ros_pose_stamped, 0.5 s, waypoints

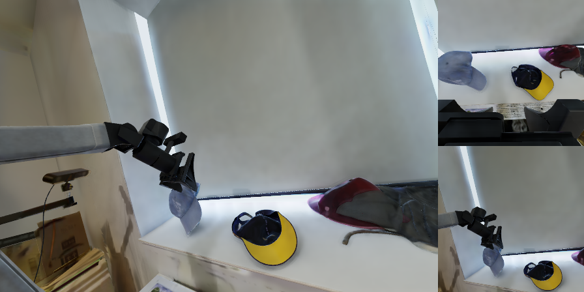R 342 6 254, 75 2 -66, 2 -100 -1, 74. Camera 38 -399 354, 80 60 2, 58 -77 -26
pose: {position: {x: 0.3415, y: 0.0058, z: 0.2540}, orientation: {x: -0.911, y: -0.005, z: -0.413, w: 0.008}}
gripper: {position: 0.0737}

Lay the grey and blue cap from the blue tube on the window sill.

pose: {position: {x: 0.3977, y: 0.0329, z: 0.1907}, orientation: {x: -0.856, y: -0.129, z: -0.420, w: 0.273}}
